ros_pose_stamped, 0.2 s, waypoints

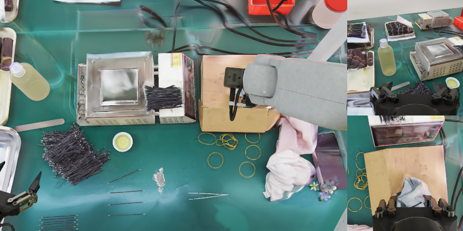R 503 -222 129, 22 -3 -97, 97 -12 22, 52. L 300 322 215, 78 -24 -57, -29 -96 -1, 89. Camera 171 -24 1212, 24 -1 -97, -3 -100 0
right_pose: {position: {x: 0.5026, y: -0.2217, z: 0.1289}, orientation: {x: 0.745, y: 0.658, z: 0.074, w: 0.084}}
right_gripper: {position: 0.0521}
left_pose: {position: {x: 0.2996, y: 0.3225, z: 0.2150}, orientation: {x: 0.877, y: -0.132, z: 0.457, w: 0.066}}
left_gripper: {position: 0.0894}

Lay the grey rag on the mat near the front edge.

right_pose: {position: {x: 0.4935, y: -0.2218, z: 0.1774}, orientation: {x: 0.745, y: 0.656, z: 0.081, w: 0.089}}
right_gripper: {position: 0.0131}
